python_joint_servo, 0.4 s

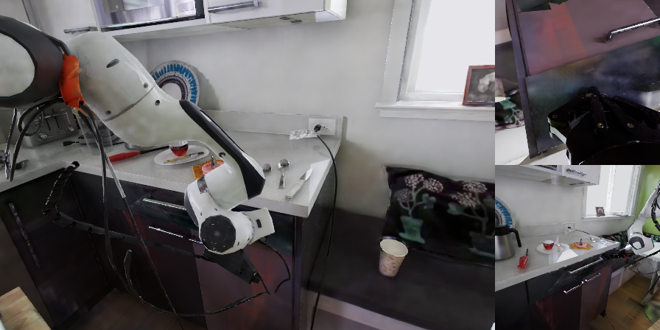R joints -28 35 4 -116 107 140 -123, 640 -183 -109, 75 34 -57, -17 93 34, 1. Camera 99 -603 399, 72 57 -39, 60 -80 -6
arm.servo_j([-0.489, 0.603, 0.061, -2.031, 1.874, 2.447, -2.155])
arm.gripper.move(0.001)

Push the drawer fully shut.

arm.servo_j([-0.487, 0.655, 0.069, -1.974, 1.891, 2.428, -2.170])
arm.gripper.move(0.000)
